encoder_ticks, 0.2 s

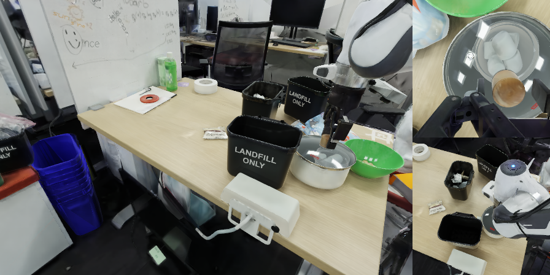R joints -10 6 -3 -144 2 149 -55, 452 -108 124, 0 0 -100, -63 78 0, 60. Camera 262 501 468, 65 -53 -54, -63 -78 1
1936,2112,2009,408,2076,3741,1418,60

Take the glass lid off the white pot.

1936,2114,2009,413,2076,3738,1419,60
